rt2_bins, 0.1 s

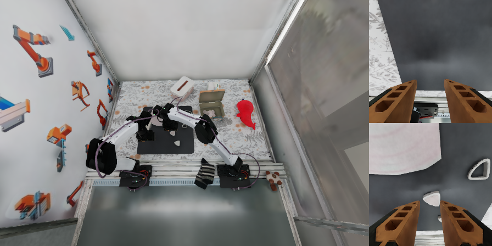R 270 87 42, 1 -1 -100, -6 -100 1, 34. L 191 239 57, 1 -1 -100, 4 -100 1, 48. Camera -177 -15 954, 48 1 -88, -1 -100 -2

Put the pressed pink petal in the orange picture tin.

0 128 128 126 128 128 127 168 128 128 128 128 128 128 132
